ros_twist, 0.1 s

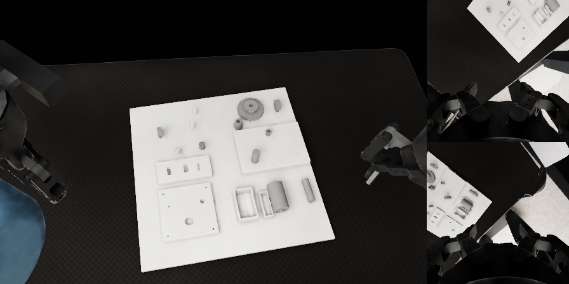R 331 -253 301, -2 0 -100, -67 -74 1, 85. L 369 226 304, 0 1 -100, -59 -81 0, 85. Camera 153 -8 760, 50 0 -87, -1 -100 0

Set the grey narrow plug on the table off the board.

right_twist: {linear: {x: 0.000, y: 0.000, z: 0.000}, angular: {x: 0.00, y: 0.00, z: 0.00}}
right_gripper: {position: 0.085}
left_twist: {linear: {x: 0.293, y: -0.137, z: -0.162}, angular: {x: 0.00, y: -0.01, z: 0.90}}
left_gripper: {position: 0.085}
